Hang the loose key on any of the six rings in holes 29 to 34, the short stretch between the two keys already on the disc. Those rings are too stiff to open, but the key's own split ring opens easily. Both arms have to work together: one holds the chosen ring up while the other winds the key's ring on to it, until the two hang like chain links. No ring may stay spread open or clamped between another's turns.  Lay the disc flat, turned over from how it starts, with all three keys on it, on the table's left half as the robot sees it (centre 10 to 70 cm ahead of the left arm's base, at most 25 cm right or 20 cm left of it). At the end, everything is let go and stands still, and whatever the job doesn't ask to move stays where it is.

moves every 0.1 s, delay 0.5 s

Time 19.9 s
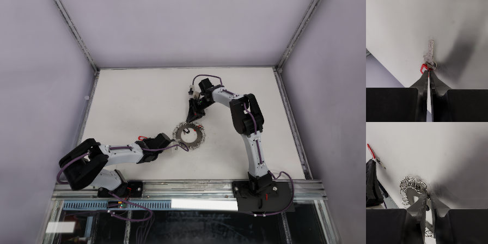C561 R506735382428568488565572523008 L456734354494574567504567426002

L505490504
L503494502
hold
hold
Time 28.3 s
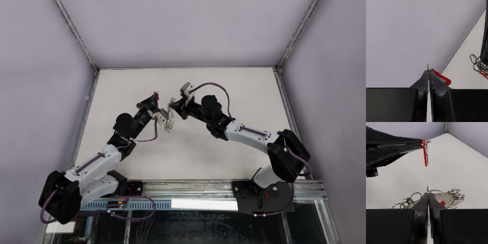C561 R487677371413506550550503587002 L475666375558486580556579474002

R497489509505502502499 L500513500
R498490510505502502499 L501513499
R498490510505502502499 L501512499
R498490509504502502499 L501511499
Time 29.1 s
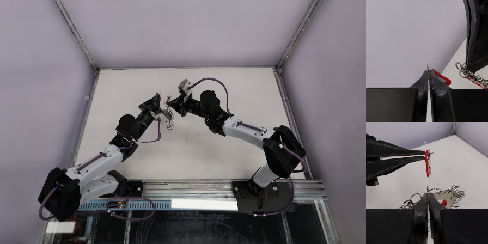C561 R485677373410506544544503590002 L477667375557486581556579475002

R501498502
hold
hold
hold
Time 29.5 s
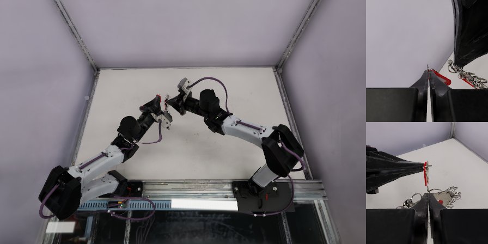C561 R484675374410504544544501590002 L477669375556486582556579475002

hold
hold
hold
hold
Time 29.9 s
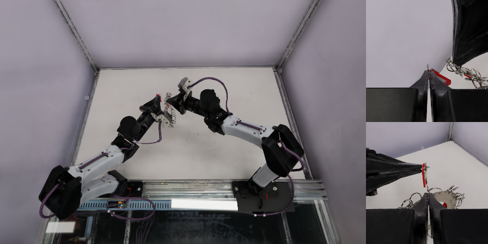C561 R484674375411503545545501589002 L477669375556485581557579475002

hold
hold
hold
hold
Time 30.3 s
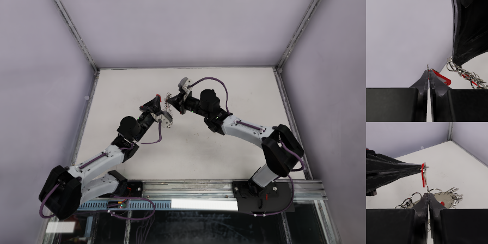C561 R484674375411503546546501589002 L477669375556485581557579475002

hold
hold
hold
hold
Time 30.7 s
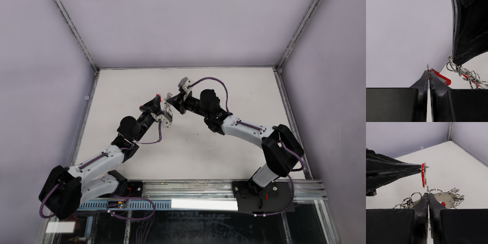C561 R484674375411503546546501589002 L477669375556485581557579475002

hold
hold
hold
hold
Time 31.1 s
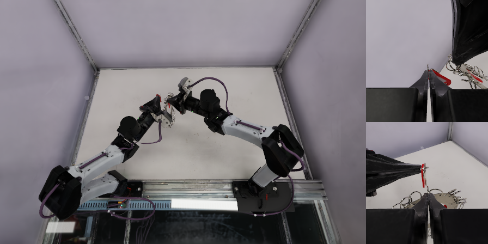C561 R484674375411503546546501589002 L477669375556485581557579475002

hold
hold
hold
hold
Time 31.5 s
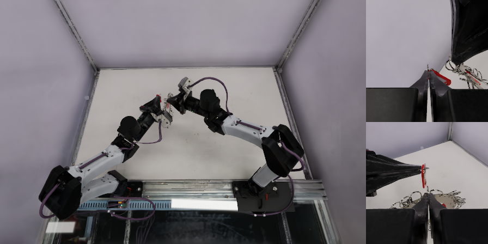C561 R484674375411503546546501589002 L477669375556486582556579475002

hold
hold
hold
hold
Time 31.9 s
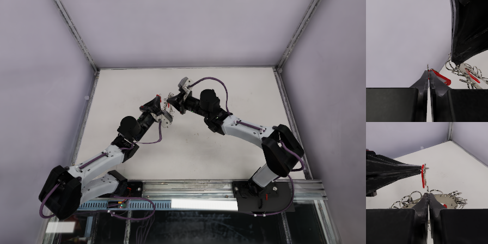C561 R484674375411503546546501589002 L477669375556486582556579475002

hold
hold
hold
hold
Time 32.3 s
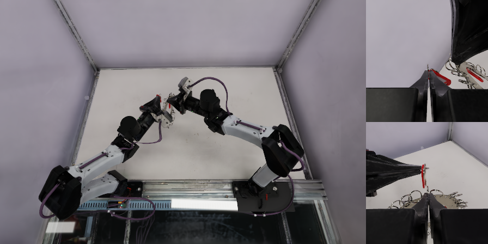C561 R484674375411503546546501589002 L477669375556486582556579475002

hold
hold
hold
hold
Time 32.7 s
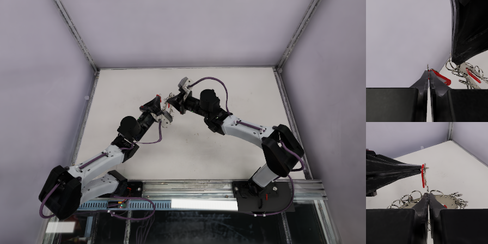C561 R484674375411503546546501589002 L477669375556486582556579475002

hold
hold
hold
hold
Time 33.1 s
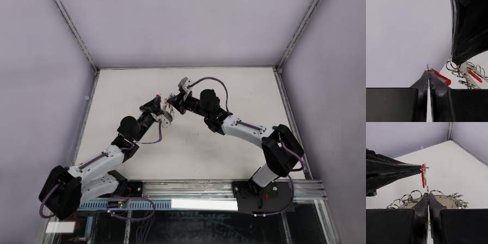C561 R484675375411503546546501589002 L477669375556486582556579475002

hold
hold
hold
hold
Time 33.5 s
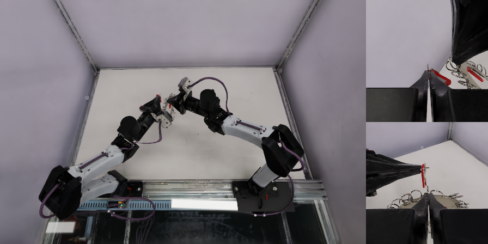C561 R484675375411503546546501589002 L477669375556486582556579475002

hold
hold
hold
hold
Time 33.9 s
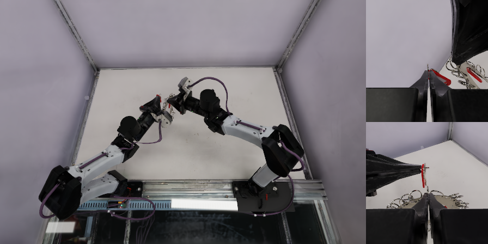C561 R484675375411503546546501589002 L477669375556486582556579475002

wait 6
L502503499
L505507499
L505507499
L506507499
L504503499
L504501499503499499498
L504501499
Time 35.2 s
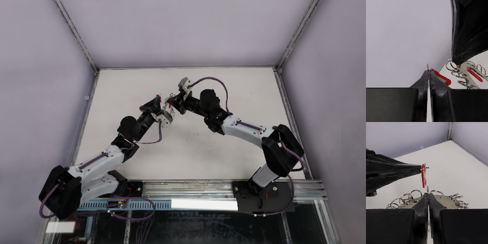C561 R484675375411503546546501589002 L477670375556486582556579475002

L503500500502499499498
L502499500503499499498
L503498500503499499498
L503498499503499499499
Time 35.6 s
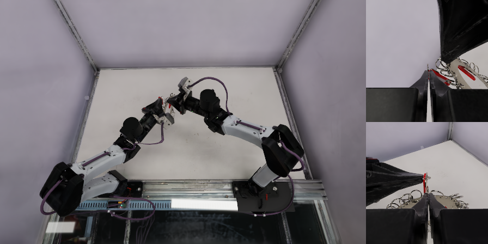C561 R484675375411503546546501589002 L479673374557488581555579472002

L502498499
L501496499
L501496499
L501496499
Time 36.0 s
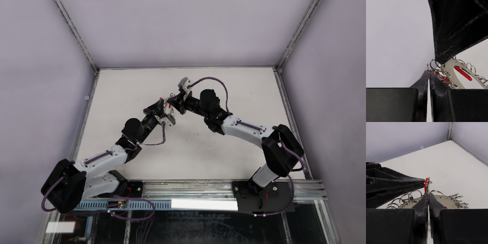C561 R484675375411503546546501589002 L480675374557488581555579472002

L501496499
L501496499
L501497499
L501497499
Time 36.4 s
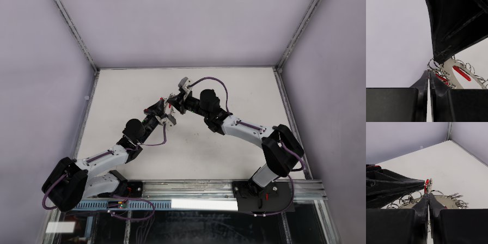C561 R485675375411503546546501589002 L480675375556488582556578473002

L501497499
L501497499
L500497500
L500497500
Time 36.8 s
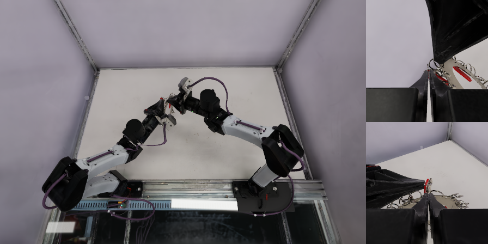C561 R485675375411503546546501589002 L480675375556487582556579474002

L500497500
L500497500
L500497500
L500497500
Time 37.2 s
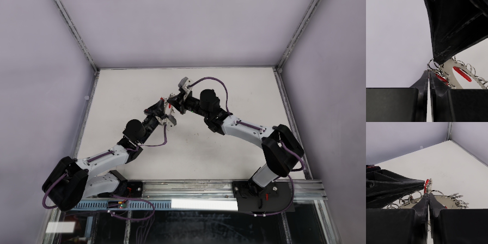C561 R485675375411503546546501589002 L480675374556487582556579474002

L500498500
L500498500
L500498500
L501497501
L502497502
L502497502
L502497502
L502497502
L501497501
L501497501
L501497501
L501497501
L501497501
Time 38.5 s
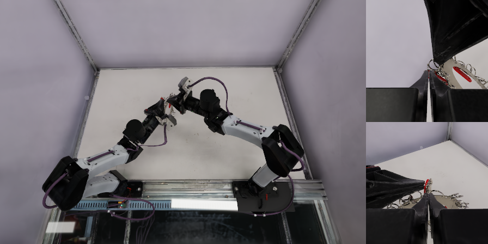C561 R485674375411503546546501589002 L481675375556486582556579475002

L501497501
L501497501
L501497501
L501498501
hold
R500502499
R500502500
R500502500
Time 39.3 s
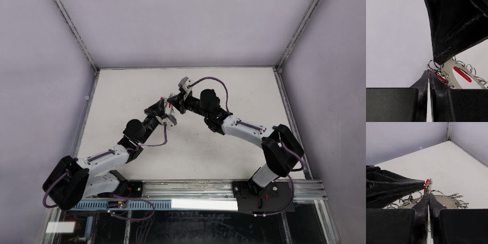C561 R485674376412502547547501588002 L481675375556486582556579475002

R500502500
R500502499 L499498500
R500502499 L498497500
R500502500 L498497501
R500502500 L499497502
R500502499 L499497502
R499502499 L498497502
R499502499 L498497501
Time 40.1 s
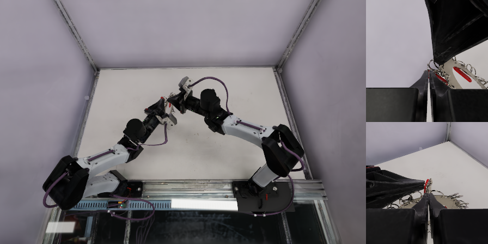C561 R485674376412502547547501588001 L481675375556486582556579475002

R499502499 L498497501
R500502499 L499497501
R500502499 L498497501
R499502499 L499497501
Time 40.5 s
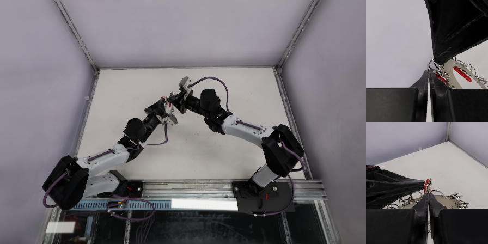C561 R485674376412502547547501588001 L481674375556487582556579474002

R499502499 L500497500
R500502499 L500497500
hold
L499503499
R500496501 L498508499
R500496502 L498508500
R500496502 L498508500
R500496502 L498508500
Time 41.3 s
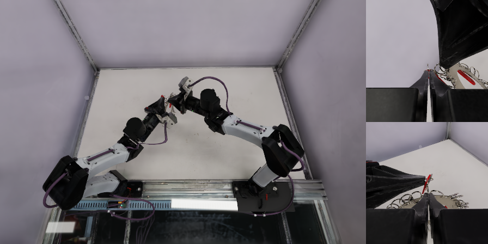C561 R485675376412504547547502588001 L481672376556485581557579475002

R500496502 L498508500
R500496502 L498508500
R500496501 L498508500
R500497501 L498508499
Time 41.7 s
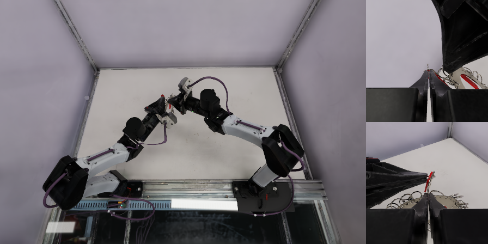C561 R485676375411505546546502589001 L482672375557484581557579476002

R500498501 L499508499
L499507499
L500503500
hold
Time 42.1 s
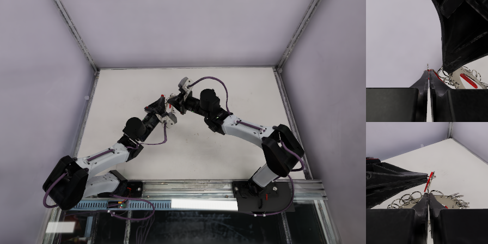C561 R485675375411504546546502589001 L482672375557484581557579476002

hold
hold
hold
hold
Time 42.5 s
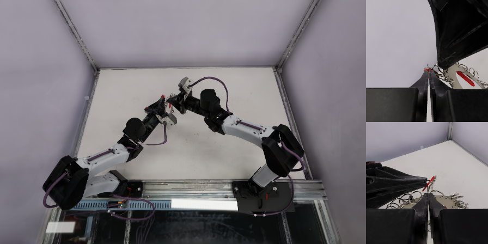C561 R485675375411503546546501589001 L481673375557485581556579475002

hold
hold
hold
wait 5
L499501500
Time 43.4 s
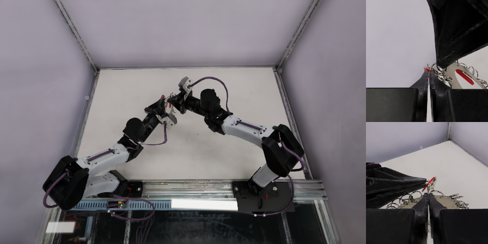C561 R485674376411503546546501589001 L481673375557486581556579475002

hold
L499502500
L499503500
L500504500
L500505499
L501505499
L502505499
L502503500
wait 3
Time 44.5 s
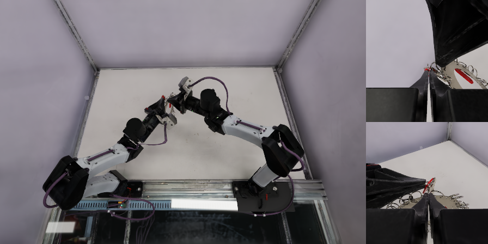C561 R485674376411503546546501589001 L481674375557486581556579474002

hold
hold
hold
hold
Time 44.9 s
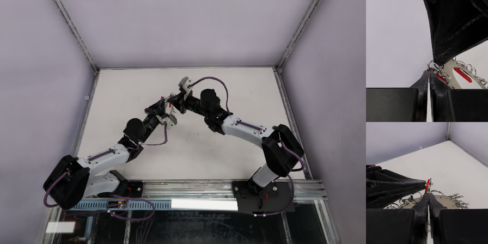C561 R485674376412503547547501588001 L481675375557487581556579474002

hold
hold
L501502499
L502502499
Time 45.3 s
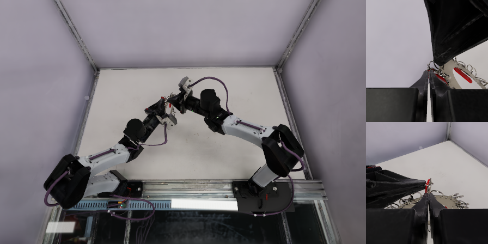C561 R485674376412503547547501588001 L481675375557485581556579475002

L503502499
L503503499
L503503497
L502503496
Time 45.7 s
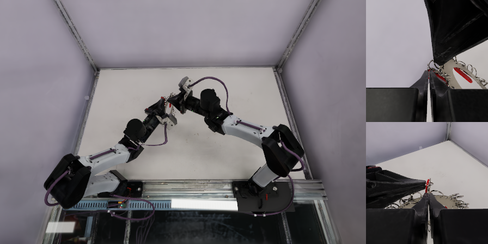C561 R485674376412503547547501588001 L481675375556485582556579475002

L501503494
L500503493
L500502492
L501500491
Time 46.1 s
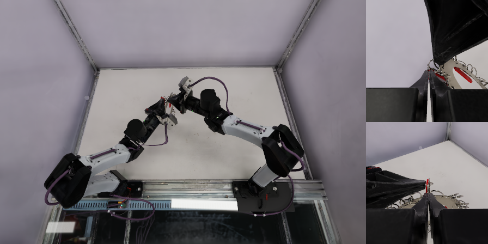C561 R485674376412503547547501588001 L481675376555485582557579476002

L502499493
L503499494
R501499503 L503499495
R501499503 L503499495
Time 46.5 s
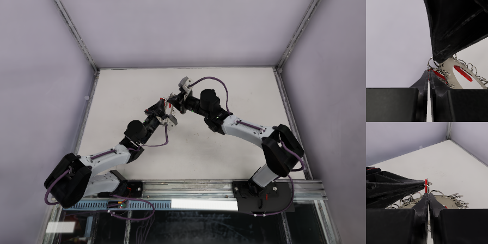C561 R485675376411503546546501589001 L480676375554485583557579477002

R501499502 L503499495
R501499503 L504499496
R502499503 L504499496
R502499503 L504499497
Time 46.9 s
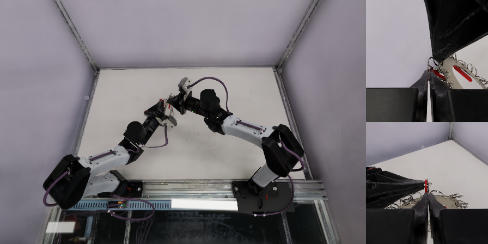C561 R484675375411503545545501589001 L480676374554485583557579477002

R501499502 L505499498
R501499502 L505499498
R501499502 L505499498
R501499502 L504499498
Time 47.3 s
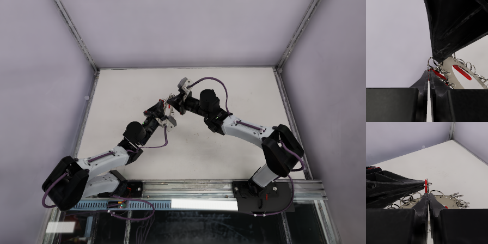C561 R484675374411503545545501590001 L479676374554486583557579477002

R501499502 L504499498
R501499502 L504499498
R501499502 L504499498
R501499502 L504499498
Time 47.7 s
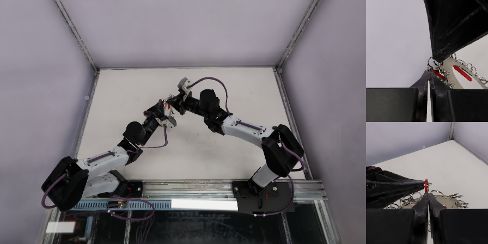C561 R484675374410503544544502590001 L479676374554486583557579476002

R501499502 L504499498
R501499502 L504499498
R501499502 L504499498
R501499502 L504499498
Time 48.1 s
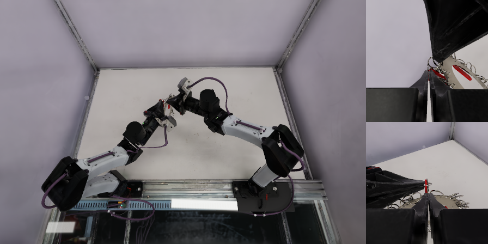C561 R484675374410503544544502590001 L479676374554486583557579477002

L504499499
L503499499
L503499499
L503499499
L503499499
L504498498
L505498497
L506496497
L507496496
L506496495
L506495494
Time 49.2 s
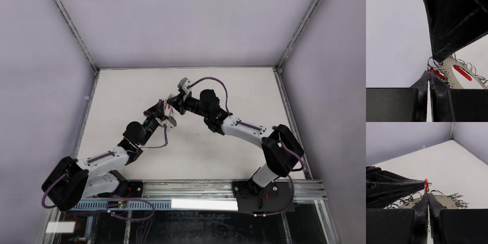C561 R484675374411503545545502590001 L479676374554486583557579476002

L506495494
L506495493
R501499502 L506495493
R501499502 L506495494
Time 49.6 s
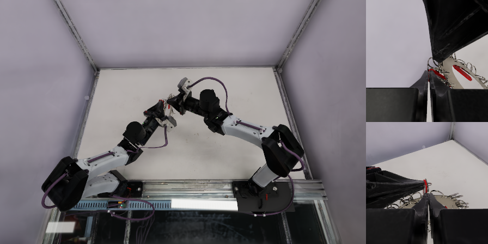C561 R484675374411503545545502589001 L479676374554486583557579477002

R501499503 L506495494
R502499503 L507495495
R502499503 L507495495
R502499503 L507495495
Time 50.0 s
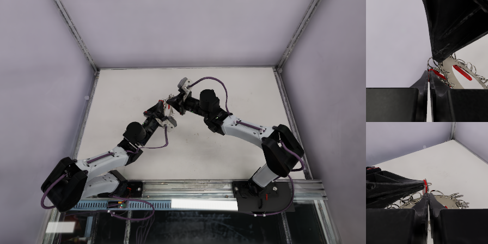C561 R484675374410503544544502590002 L479676373553487584556579477002

R502499503 L507495495
R502499503 L507495495
R502499503 L507495495
R502499503 L507495495
R502499503 L507495495
R501499503 L507495495
R501499503 L507495495
R502499503 L506495493
R502499503 L505496492
R502499503 L505496490
R502499503 L505496489
R502499504 L505496490
R502499505 L505496490501503498499
R503500506502503499500 L506496492501503498499
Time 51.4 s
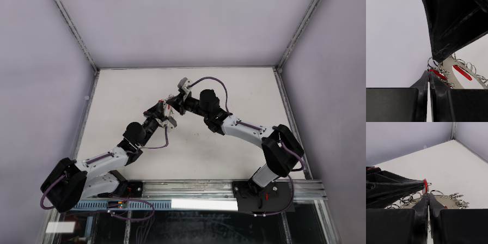C561 R484675374410503544544503590002 L479676373553487584556579477002

R504499506502503500500 L506496492501503498499
R504499506502503500500 L507496492501503498499
R504499506502503500500 L507496492501503498499
R504499506502503500500 L507496492501504498499
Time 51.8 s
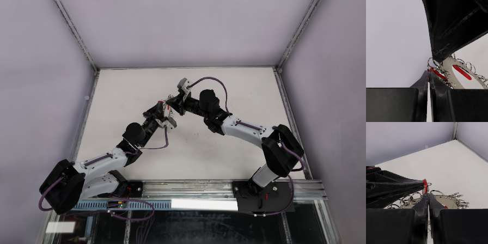C561 R483675373410503542543503590002 L479676372553488584556580477002

R504499506502503500500 L507496493501504498499
R504499506502503500500 L507496493501504498499
R504499506502503500500 L507496493501504498499
R504499506502503500500 L507496493501504498499
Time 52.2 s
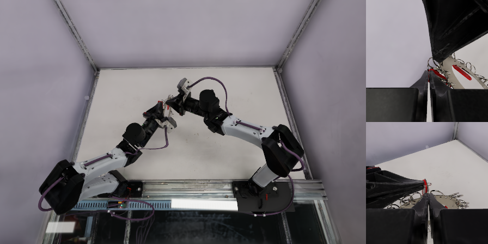C561 R483675373409503542542503591002 L479676372552487584556580477002

R504499506502503500500 L507496493501504498499
R504499506502503499500 L507496493501504498499
R504499506502503499500 L506496491501504498499
R504500506502503500499 L506496490501504498499
R504500506502503500500 L505496489501504498499
R504500507502504500500 L505496488501504498499
R504499508502504500500 L505496489501504498499
R505500509502505499500 L506497490501504498499
R506500510502505499500 L507497492501504499499
R506500511502505499499 L507497492501504499499
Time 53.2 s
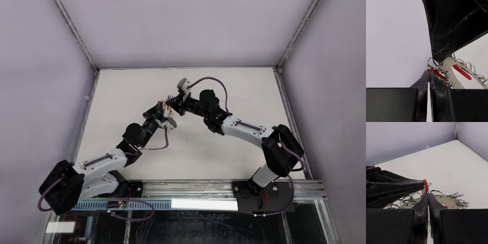C561 R483675373409503542542503591002 L479676372552487584556580477002

R506500511502505499500 L507497492501504499499
R506500511502505499500 L507497492501504499499
R506500511502505499500 L507497493501504499499
R506500511502505499500 L507497493501503498499
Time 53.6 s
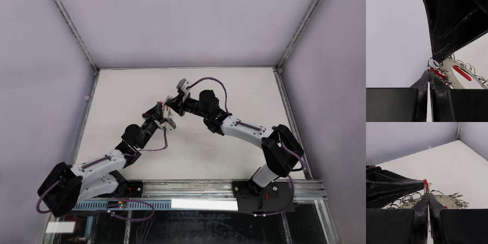C561 R482675372409503540540503591002 L478676371552487584556579477002

R506500511502505499500 L507497493501504498499
R506500511502505499500 L507497493501504498499
R506500511502505499499 L507497493501504499499
R506500511502505499500 L507497493501504499499
R507499511502506499500 L507497493501504499499
